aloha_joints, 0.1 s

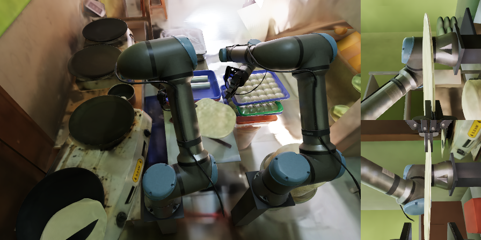R joints -84 -138 -76 -148 134 -91, 442 -132 269, -76 64 0, 0 -1 -100, 40. L joints -78 -132 -89 -140 62 -90, 386 49 262, -78 -62 0, 0 0 -100, 3. Camera -260 182 1013, 60 -6 -80, -10 -99 0
[-1.360, -2.298, -1.556, -2.450, 1.083, -1.566, 0.03, -1.475, -2.404, -1.321, -2.577, 2.343, -1.584, 0.46]

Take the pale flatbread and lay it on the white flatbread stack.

[-1.359, -2.287, -1.565, -2.446, 1.060, -1.564, 0.00, -1.475, -2.404, -1.321, -2.577, 2.343, -1.584, 0.45]
